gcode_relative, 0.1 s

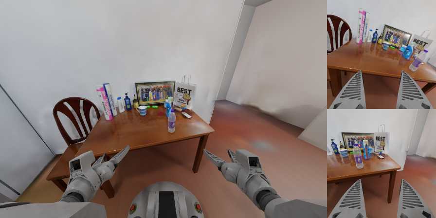R 207 -268 167, 92 -2 -39, -2 -100 1, 119. L 208 268 168, 93 1 -37, 13 -95 30, 119. Base. Camera -123 24 592, 89 -1 -46, -1 -100 1

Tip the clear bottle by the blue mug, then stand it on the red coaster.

M100 (base) 4.9 0.6 0.0
